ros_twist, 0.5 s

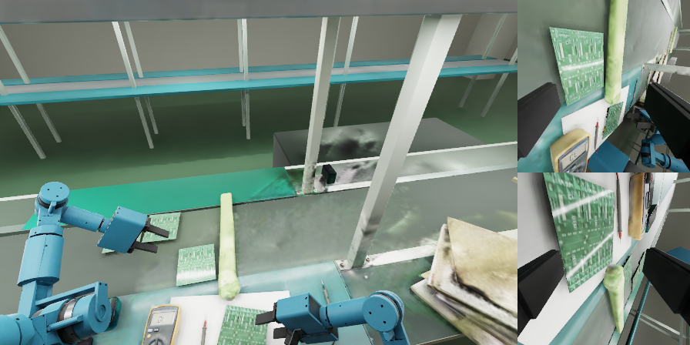R 340 -22 85, 12 80 -59, 8 59 80, 70. L 566 324 139, 14 -77 -62, 12 -61 79, 72. Base. Camera 56 -1 773, 81 1 -58, 0 -100 -1

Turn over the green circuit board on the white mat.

right_twist: {linear: {x: -0.004, y: 0.006, z: -0.025}, angular: {x: 0.14, y: -0.03, z: 0.02}}
right_gripper: {position: 0.071}
left_twist: {linear: {x: 0.000, y: 0.000, z: 0.000}, angular: {x: 0.00, y: 0.00, z: 0.00}}
left_gripper: {position: 0.072}
cmd_vel: {linear: {x: 0.000, y: 0.000}, angular: {z: 0.000}}
